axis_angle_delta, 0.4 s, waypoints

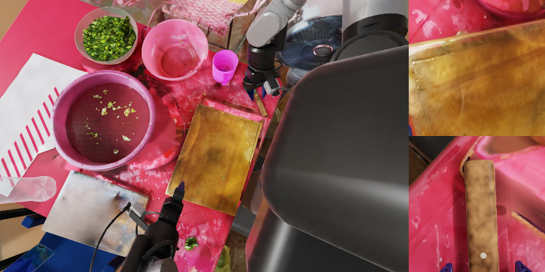R 129 -338 15, -35 36 -86, 72 69 0, 44. L 256 112 99, 16 -60 -79, -1 -80 60, 94. Camera 192 45 841, 8 -19 -98, -92 -40 0

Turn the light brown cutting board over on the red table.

right position: 1.1 1.4 5.6; rotation: -0.12 0.34 -0.93 8.6; gripper: 8.5
left position: 0.0 0.0 0.0; gripper: 9.5
